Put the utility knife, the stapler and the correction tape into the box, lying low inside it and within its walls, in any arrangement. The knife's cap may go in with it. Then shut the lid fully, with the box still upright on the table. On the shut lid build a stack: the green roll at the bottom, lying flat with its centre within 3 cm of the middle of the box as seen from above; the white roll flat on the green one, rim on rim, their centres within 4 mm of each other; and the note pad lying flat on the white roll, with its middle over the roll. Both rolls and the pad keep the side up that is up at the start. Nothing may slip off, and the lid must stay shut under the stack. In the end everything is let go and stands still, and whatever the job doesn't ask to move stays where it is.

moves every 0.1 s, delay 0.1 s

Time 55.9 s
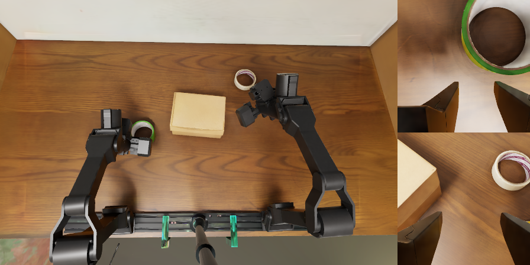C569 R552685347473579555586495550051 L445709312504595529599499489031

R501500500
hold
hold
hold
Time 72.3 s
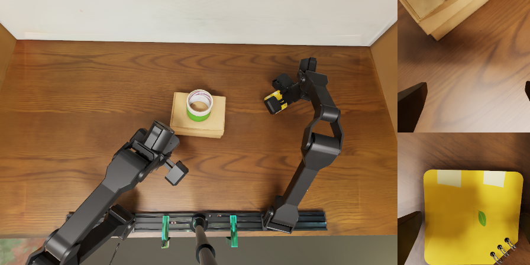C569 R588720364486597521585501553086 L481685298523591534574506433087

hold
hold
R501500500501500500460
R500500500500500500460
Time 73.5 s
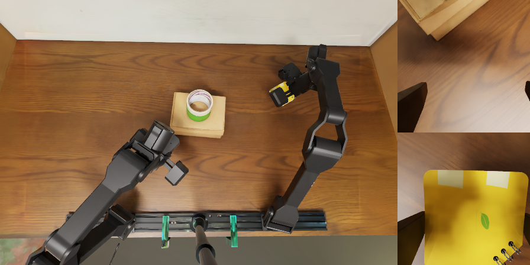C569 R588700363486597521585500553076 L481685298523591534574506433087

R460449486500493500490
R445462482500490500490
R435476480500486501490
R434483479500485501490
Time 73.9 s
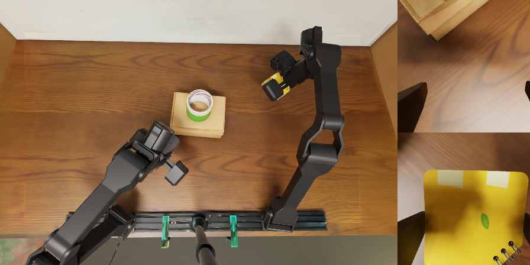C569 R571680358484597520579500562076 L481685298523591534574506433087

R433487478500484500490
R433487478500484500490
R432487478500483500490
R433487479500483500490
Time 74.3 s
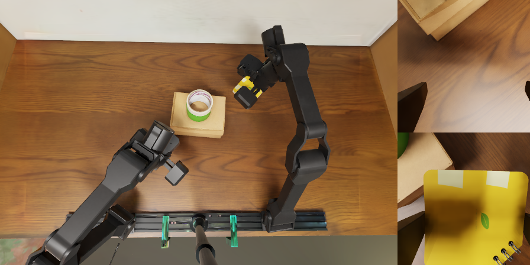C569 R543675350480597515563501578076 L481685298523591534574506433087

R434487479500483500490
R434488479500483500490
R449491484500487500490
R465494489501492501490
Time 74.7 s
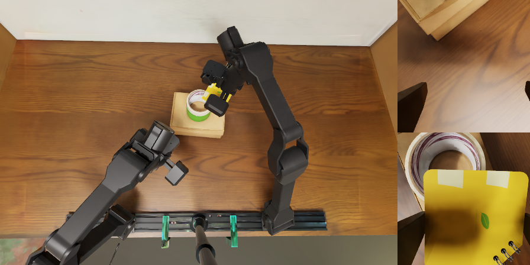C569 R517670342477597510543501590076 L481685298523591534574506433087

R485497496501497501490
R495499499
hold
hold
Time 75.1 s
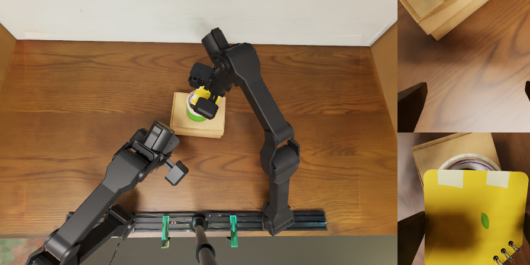C569 R511669340475596510538500592076 L481685298523591534574506433087

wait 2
R494506501
R489512502
R487517503
R487518504
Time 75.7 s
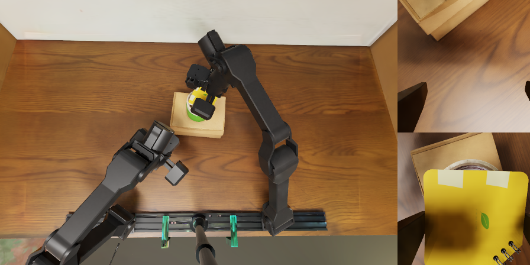C569 R508672340475596510538500592076 L481685298523591534574506433087

R493515502
R497512501
R500506500500500500514
R500502500500500500510
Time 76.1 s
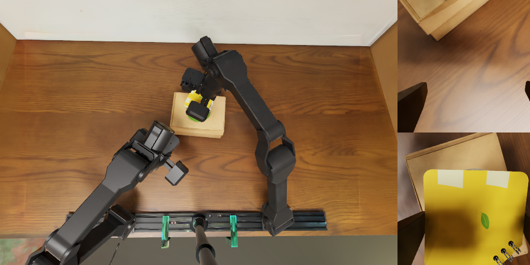C569 R506677341476596510538500592076 L481685298523591534574506433087

R500500500500500500510
hold
hold
hold
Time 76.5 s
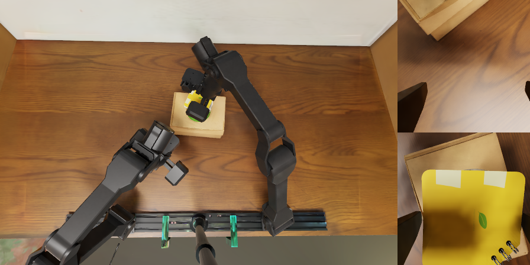C569 R506677341475596510538500592086 L481685298523591534574506433087

R501485500501500500500
R501472500502500501500
R520466491503503499500
R540469481503506497500
R556479475507509497500
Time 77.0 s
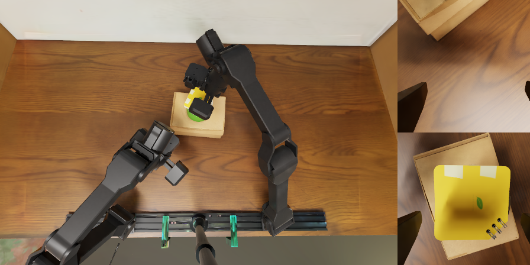C569 R510667339476596513540498592086 L481685298523591534574506433087

R562489471511511498500
R564495471512513498500
R564495471512514498500
R549495478509512498500
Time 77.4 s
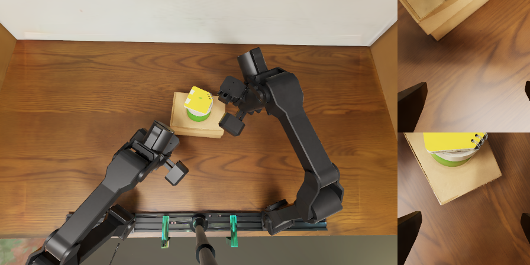C569 R535662327483594530554484583086 L481685298523591534574506433087

R534497484506509498500
R516499492503504499500
R506500497
hold
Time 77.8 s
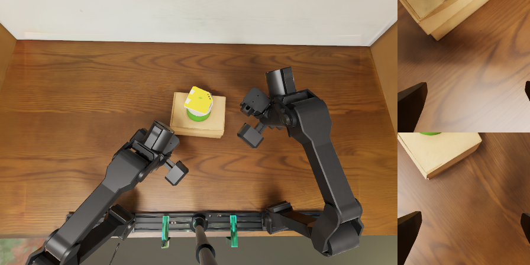C569 R547660322488592538562476575086 L481685298523591534574506433087

hold
hold
hold
hold
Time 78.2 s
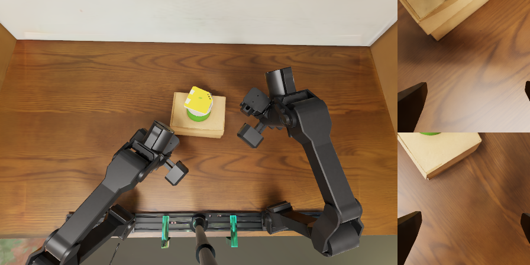C569 R547660322488592538562476575086 L481685298523591534574506433087

hold
hold
hold
hold
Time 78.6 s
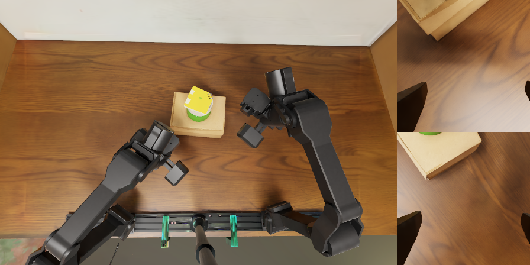C569 R547660322488592538562476575086 L481685298523591534574506433087

hold
hold
hold
hold
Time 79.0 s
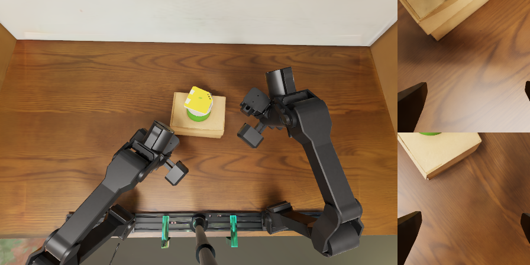C569 R547660322488592538562476575086 L481685298523591534574506433087

done
